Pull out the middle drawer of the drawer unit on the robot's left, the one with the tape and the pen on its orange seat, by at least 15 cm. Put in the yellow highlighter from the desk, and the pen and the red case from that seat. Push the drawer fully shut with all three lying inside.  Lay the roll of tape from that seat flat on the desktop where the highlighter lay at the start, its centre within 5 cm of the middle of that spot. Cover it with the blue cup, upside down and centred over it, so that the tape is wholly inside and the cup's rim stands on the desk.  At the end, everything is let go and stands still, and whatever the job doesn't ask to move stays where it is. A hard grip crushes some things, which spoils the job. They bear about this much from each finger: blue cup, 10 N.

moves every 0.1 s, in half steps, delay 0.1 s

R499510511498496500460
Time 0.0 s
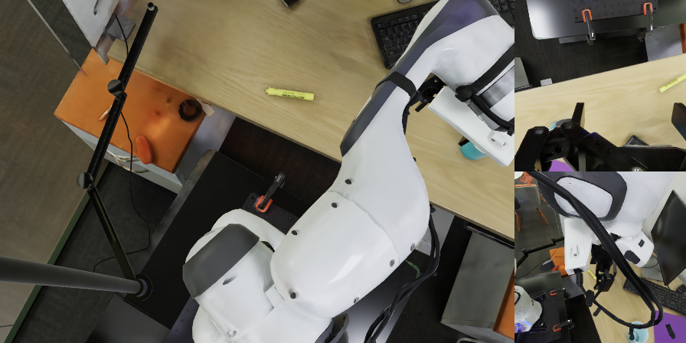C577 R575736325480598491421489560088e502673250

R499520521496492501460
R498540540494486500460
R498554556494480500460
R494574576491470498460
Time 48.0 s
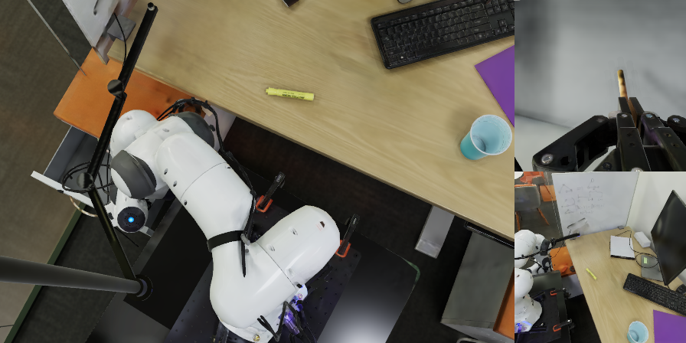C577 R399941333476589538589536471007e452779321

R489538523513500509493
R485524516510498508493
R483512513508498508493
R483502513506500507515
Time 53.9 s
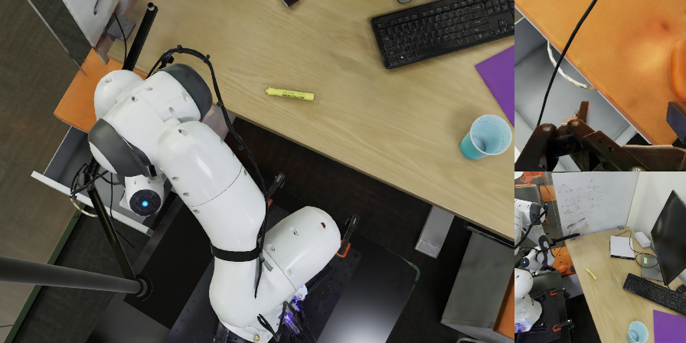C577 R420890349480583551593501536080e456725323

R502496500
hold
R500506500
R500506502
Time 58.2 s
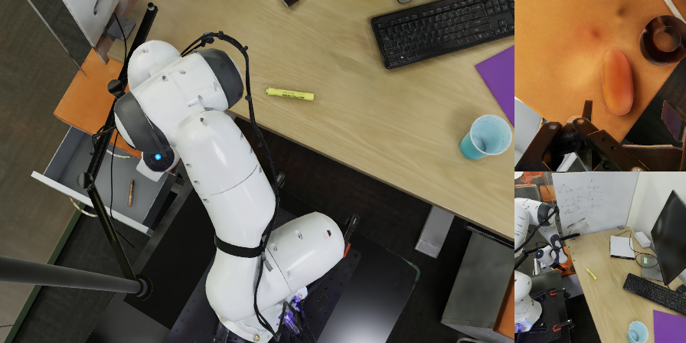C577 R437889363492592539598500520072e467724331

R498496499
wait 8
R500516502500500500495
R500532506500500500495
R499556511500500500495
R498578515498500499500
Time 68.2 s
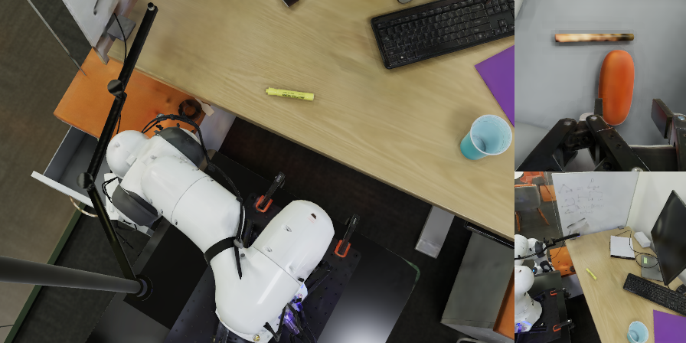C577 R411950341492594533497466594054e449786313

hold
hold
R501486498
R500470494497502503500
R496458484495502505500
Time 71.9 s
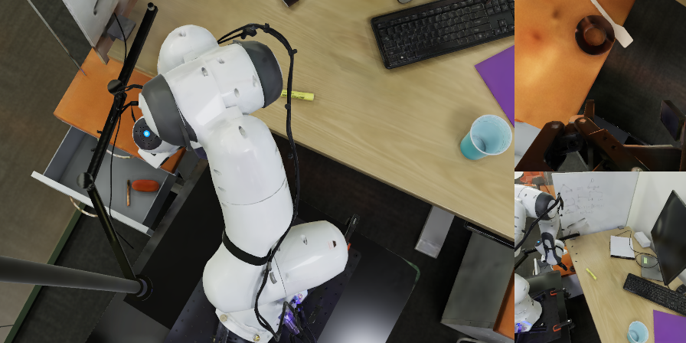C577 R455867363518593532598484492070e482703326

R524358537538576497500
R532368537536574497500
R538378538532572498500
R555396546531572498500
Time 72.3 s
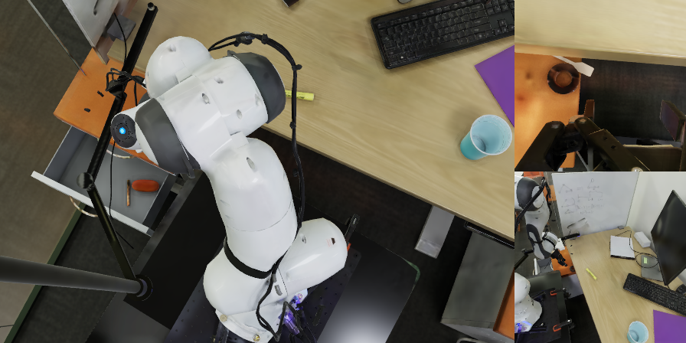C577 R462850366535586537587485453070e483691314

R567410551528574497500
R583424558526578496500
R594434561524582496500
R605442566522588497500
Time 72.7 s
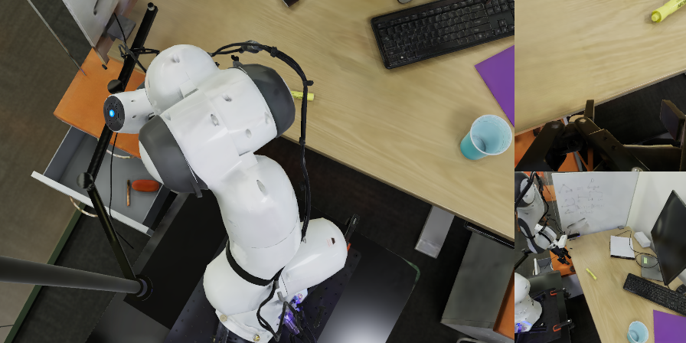C577 R476838369553579530561489421070e487686309

R611448573522590497500
R609460572519586495500
R604472569519582495500
R586494563516568496500
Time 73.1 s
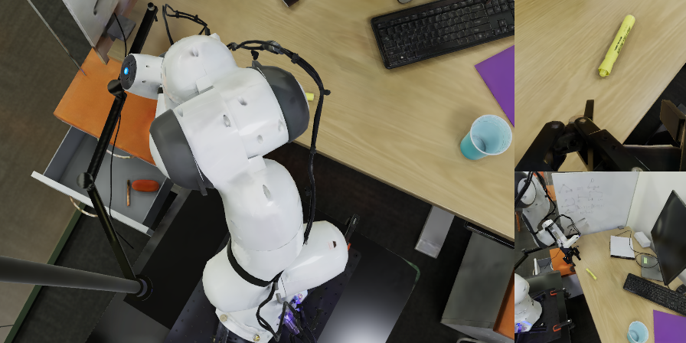C577 R496831373566575509519495402070e491685309

R570514557514556499500
R548530552510538499500
R531536548506526500500
R512528547504516501500
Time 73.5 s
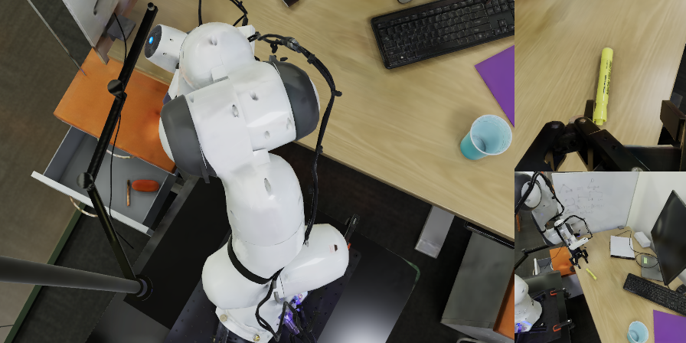C577 R507832375568573496496499400070e493687312

R497520546504508501500
R489512548504504501500
R487506547
R489504546
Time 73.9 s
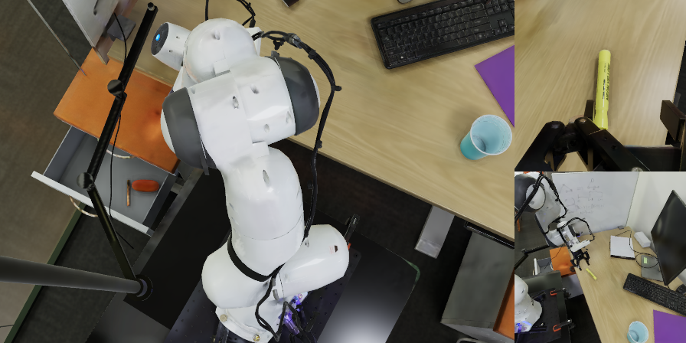C577 R508834375568573495494499400070e493689315

R489504546
R488504542
R490504535
R494502524
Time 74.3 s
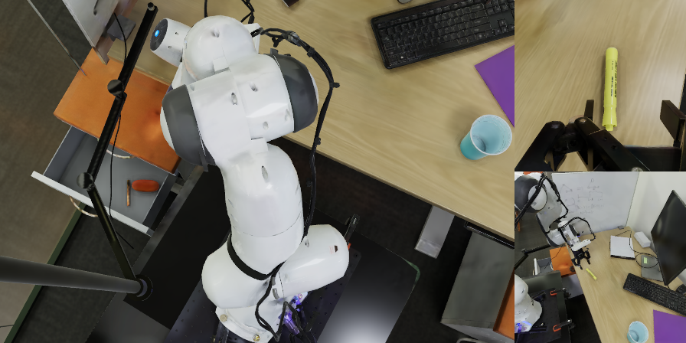C577 R507835379568573495493500400070e493690316

R497498513
R499496504
R500496498
R499496496
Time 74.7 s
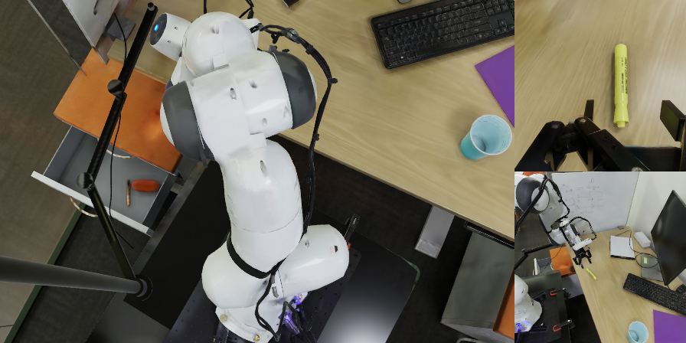C577 R507835381568573495492501400070e492691318

R499496496
R499496496
R501496496
R501496496
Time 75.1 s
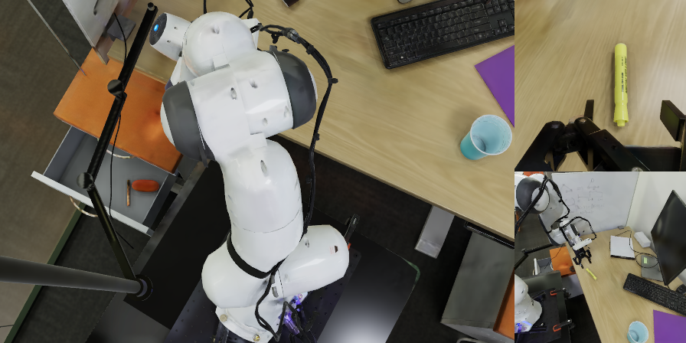C577 R507835381568573495493500400070e493691318

R501496496
R501496496
R501496496
R501496496
R501496496
R501496496
R501496498
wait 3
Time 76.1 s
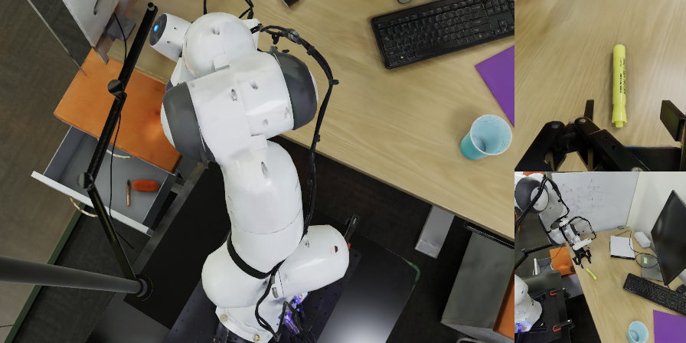C577 R507834380568573495493501400070e493691317

hold
hold
R510516499500502498478
R522528499500502498478
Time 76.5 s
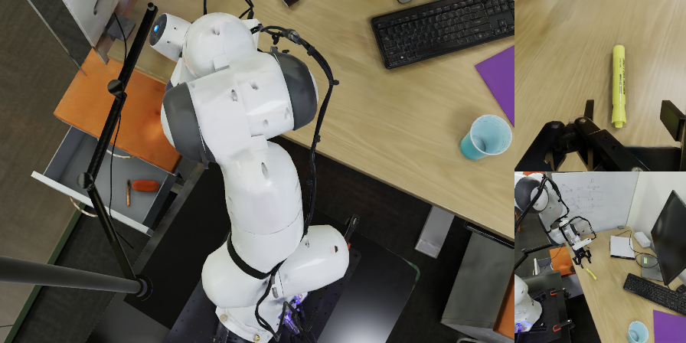C577 R507834380568573495493500400067e493691317

R541546498500504498480
R553564499500504498490
R549570506
R538574511
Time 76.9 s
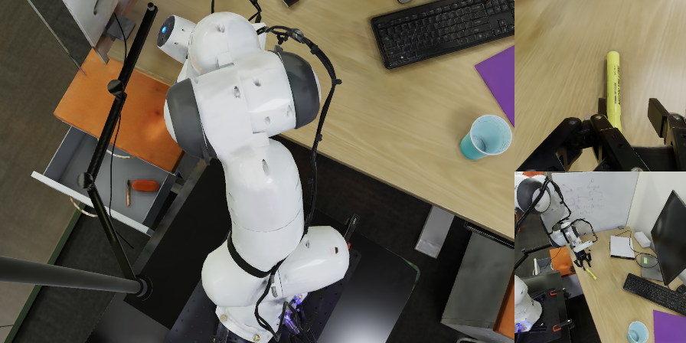C577 R513838378568573491490498401047e494692319

R522564515
R511556520508498498500
R504542524508498498500
R502532526508498498500
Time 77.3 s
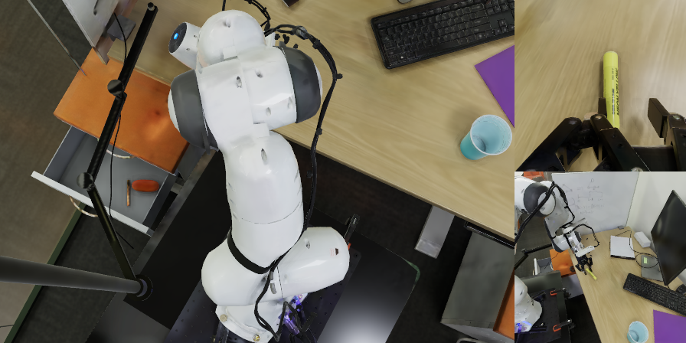C577 R516844376568572490490496401047e494695323

R501526529508498500460
R501522529510498499460
R501522529510498499460
R502522526508498498465
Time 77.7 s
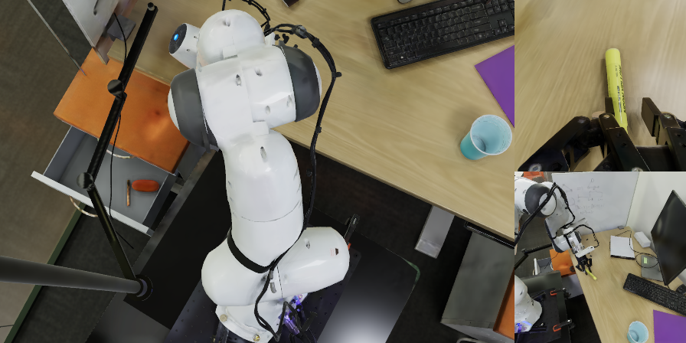C577 R516845377568573491490497401025e494696323

R503520520506500499475
R501516514504500499483
R500516506502500500484
R498516500500500500484
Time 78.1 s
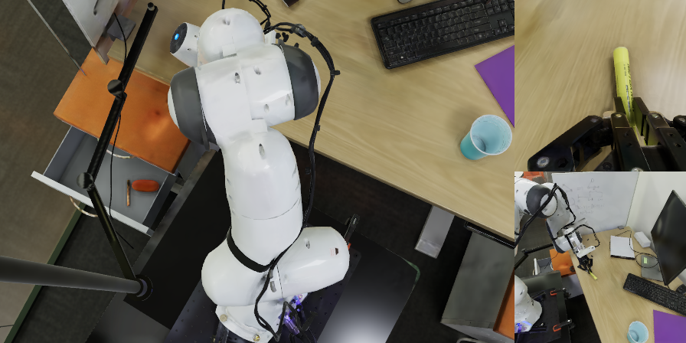C577 R516845380569572493490500401016e494697324

R498516499
R498516499
R497516497
R497516497
R497516497
R497516497
R497516497
R497516495
R497516495
R497516495
R497516495
R497516495
R494494493500500500490
R492474492501500498490
R486450493
R482426494
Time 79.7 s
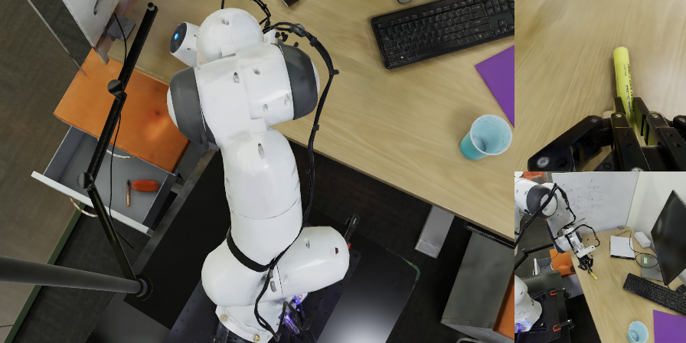C577 R516845380569572494490501400016e493696324

R457412486500490498490
R433406473498482499490
R394422446494466500490
R366438427492454500490
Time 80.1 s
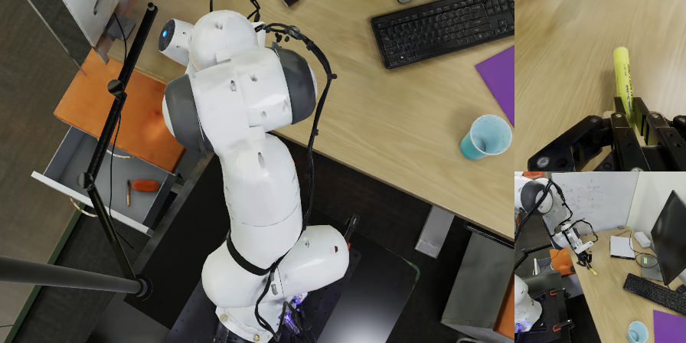C577 R507838382568573501497504400016e491693319

R348456411492440500490
R342468406492432500490
R348478402494428501490
R352486405495428505490
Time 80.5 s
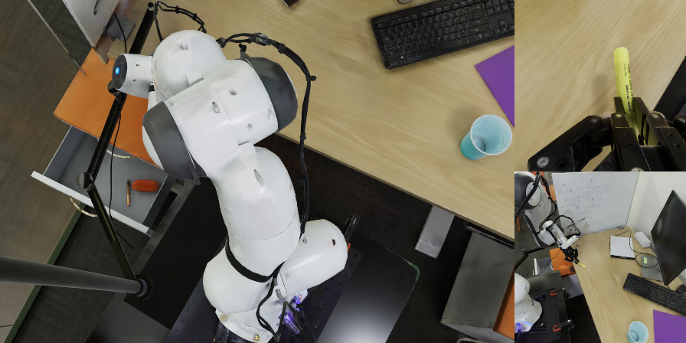C577 R480837371564574520529501404016e485689311

R366492410496430507490
R377496413496432509490
R399504426494438510490
R418510438494444510490
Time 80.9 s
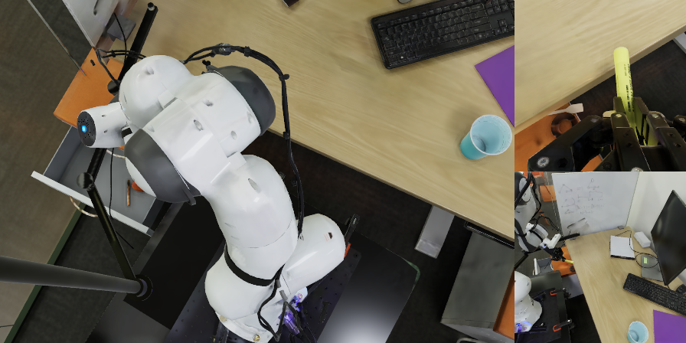C577 R457840359549578538561501421016e479687306

R435528455490446511490
R444546465486446512490
R451578471477440514490
R454606474471436516490
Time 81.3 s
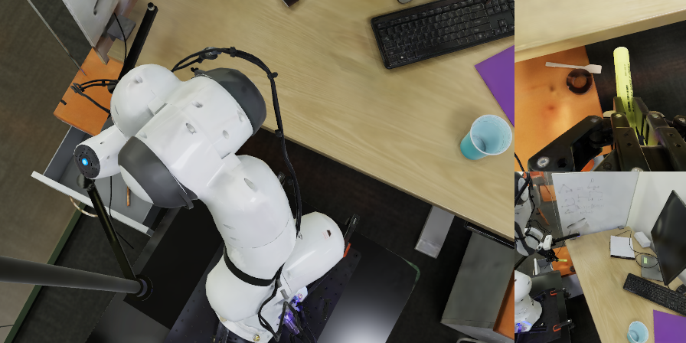C577 R445846354530584545582502442016e477690308

R465622476465434515490
R468630479461434516490
R468624473461438516490
R469618467463440516490
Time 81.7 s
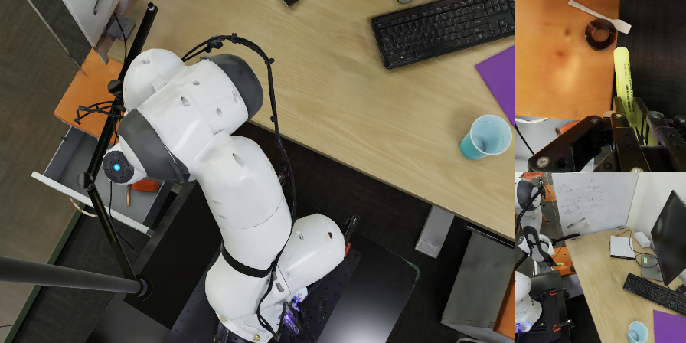C577 R441864349509593536596502473016e476699319

R469600450464440513490
R470586437466438511490
R462566423468432512490
R454552417470426514490e512572548
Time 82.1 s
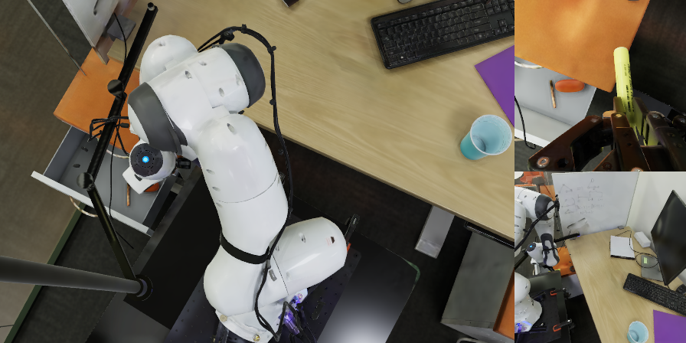C577 R439879339495598519600505501016e476713330

R448540426475428515490
R444532440477430516490
R441530471484432517490
R437532497490432517490
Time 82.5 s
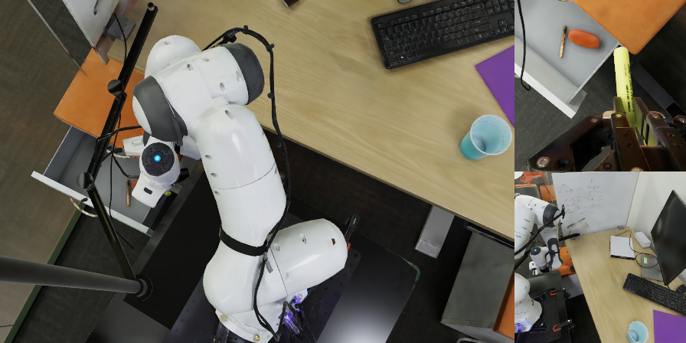C577 R435886327486599503594512533016e475723335

R431536521494426518490
R431542536498422517490
R437554535500424515490
R443562527501430512490
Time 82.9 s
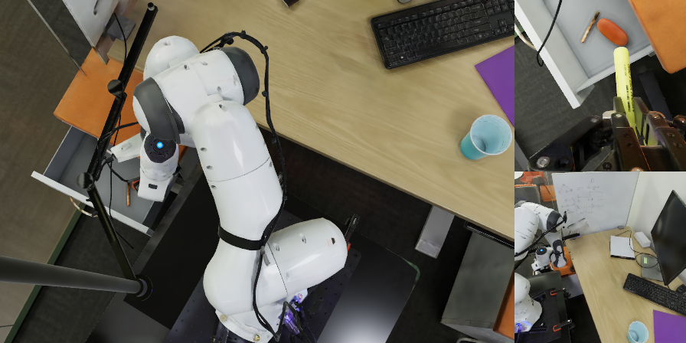C577 R428892331480598494576519562016e472733337

R446574507502438510490
R449580494504446507490
R441584480506452507490
R432586474508458508490
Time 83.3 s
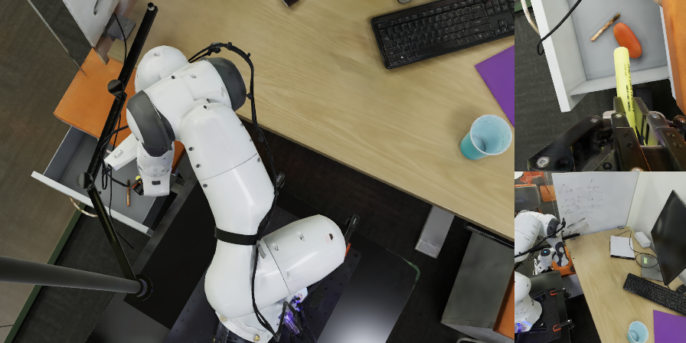C577 R423904330480597491556520580016e466746336

R417588472515464509490e459590475
R405590476521468509490
R407590492529476507490
R413590505533482506490
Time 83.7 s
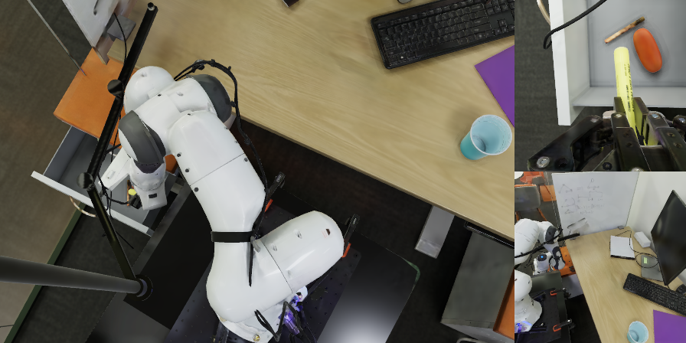C577 R415918325479598495542514589016e459759332

R423594530539486507490
R432596548545490505490e479582464
R446594563546494503490
R458590570548498502490
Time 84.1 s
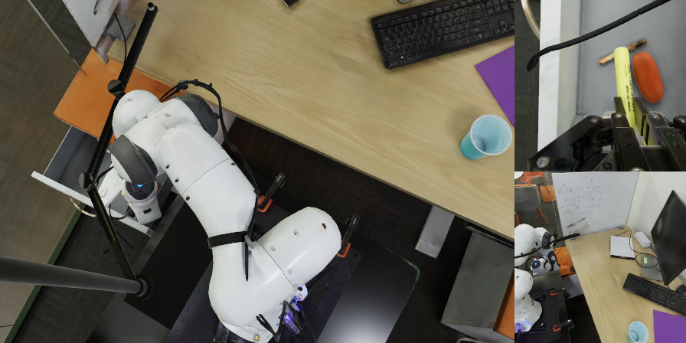C577 R408933328478597514537495593016e454770326

R468576578546500501490
R475564583545502499490
R482548575541502498490
R486536566536502497490
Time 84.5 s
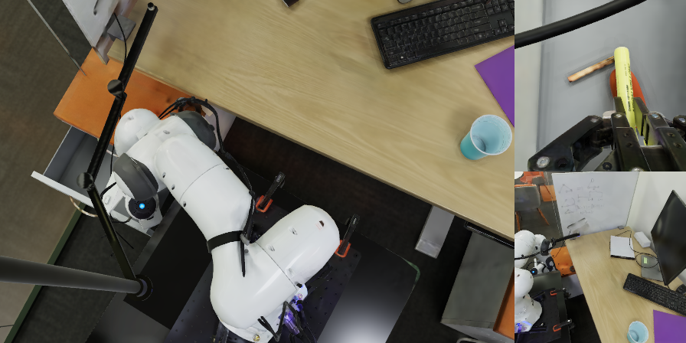C577 R407945338478591534538476589016e453780321

R486522549528502497490
R487512540524502496490
R487504530516500496490
R487498524512500497490e488506485
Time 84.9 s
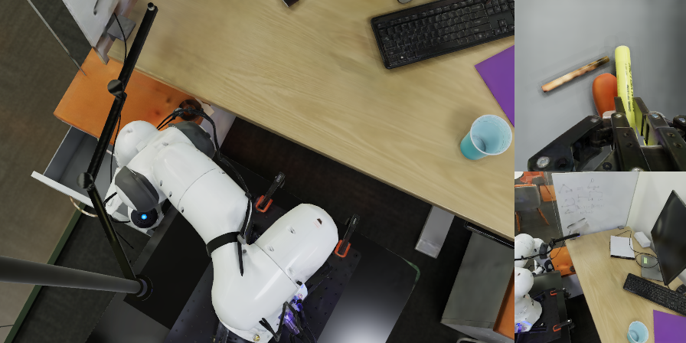C577 R407949342479587544538466586016e452785317

R488494517507500496515e491500488
R487492516505502497515
R486492512506502499515
R486490512504502499508
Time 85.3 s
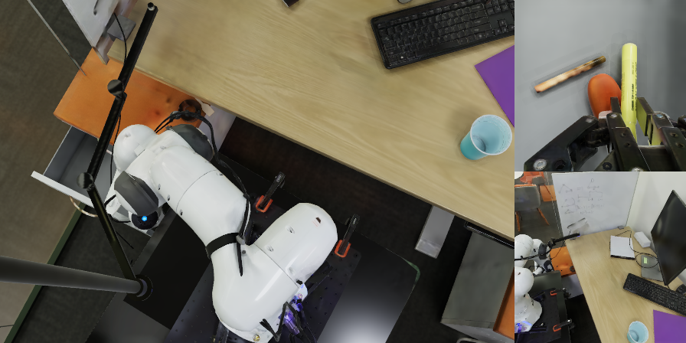C577 R407949343479587545538464585031e451786316

R488490511
R492492508
R495494505
R499496502
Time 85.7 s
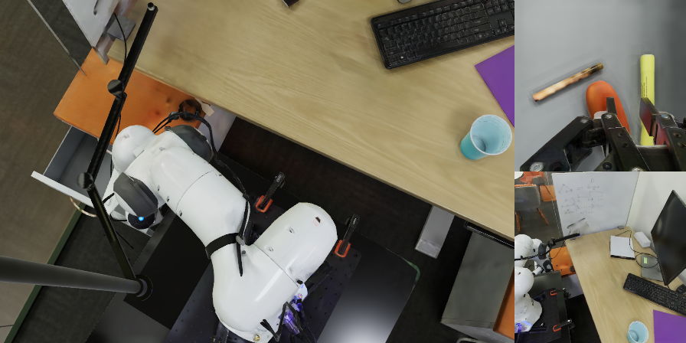C577 R406949345480586547538463585031e451786316

hold
hold
hold
hold
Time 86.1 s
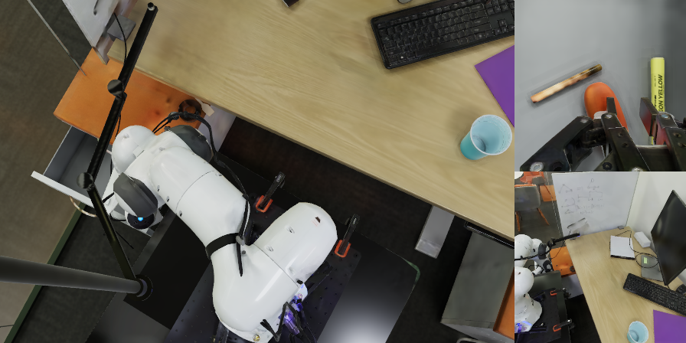C577 R406949345480586547538463585031e451786316

hold
hold
hold
hold
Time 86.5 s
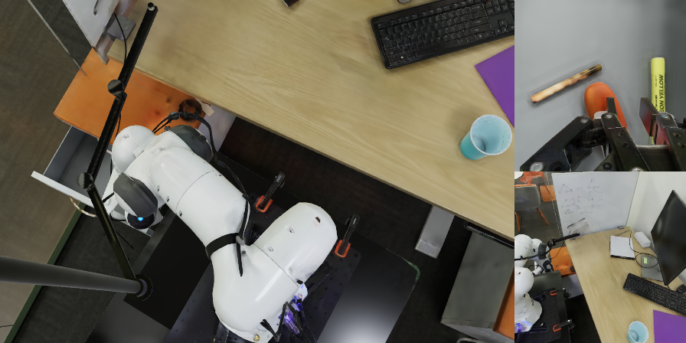C577 R406949345480586547538463585031e451786316

hold
hold
hold
hold
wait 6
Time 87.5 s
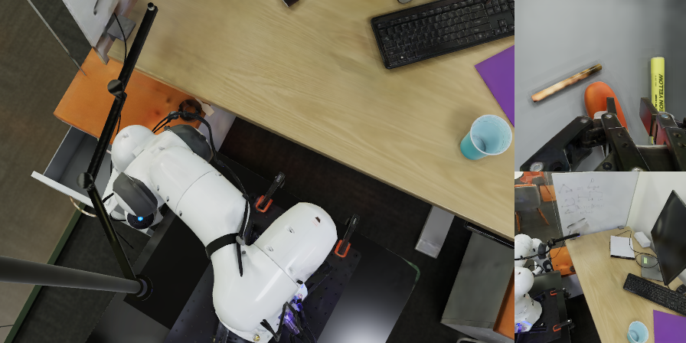C577 R406948345480586547538463585031e451785316

hold
R504488493
R507476486498498500500
R502460483497504503500
R494448485495508505500
R478434493495522512469
